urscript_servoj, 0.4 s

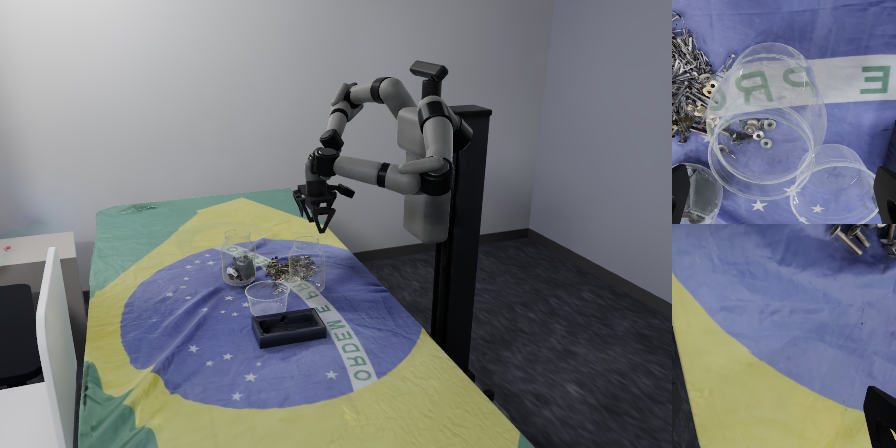R joints -53 74 -74 -140 -7 58 -58, 301 -192 141, -2 -2 -100, 100 -2 -2, 89. L joints -41 50 -36 -116 -21 -47 -98, 396 110 213, 0 -2 -100, -1 100 -2, 89. Camera 918 1697 822, -32 -88 -34, -94 34 0
servoj([-0.9261, 1.2857, -1.2994, -2.4513, -0.1284, 1.0075, -1.0125]) # right
rq_move(2) # right
servoj([-0.7124, 0.8797, -0.6346, -2.0271, -0.3599, -0.8222, -1.7185]) # left
rq_move(2) # left

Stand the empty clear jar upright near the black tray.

servoj([-0.7800, 0.7873, -0.7205, -1.8877, -0.4242, -0.8474, -1.6658]) # left
